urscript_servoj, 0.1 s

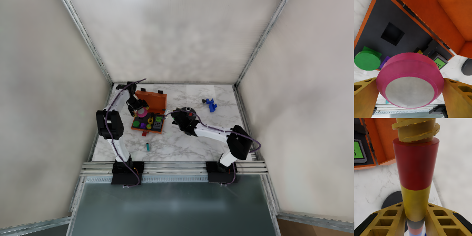R joints 56 91 58 -2 33 -39, 331 -5 178, 84 23 -49, 54 -37 75, 21. L joints -2 109 93 -73 15 -33, 359 239 129, 1 -26 -96, 50 -84 23, 76. Camera -172 13 969, 50 -2 -87, -1 -100 2
servoj([0.9718, 1.5862, 1.0042, -0.0373, 0.5754, -0.6789]) # right
rq_move(196) # right
servoj([-0.0416, 1.8994, 1.6229, -1.2679, 0.2538, -0.5827]) # left
rq_move(48) # left

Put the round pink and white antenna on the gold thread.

rq_move(255) # right
servoj([0.0228, 1.6474, 1.5877, -1.3265, 0.6639, -1.0442]) # left
rq_move(159) # left
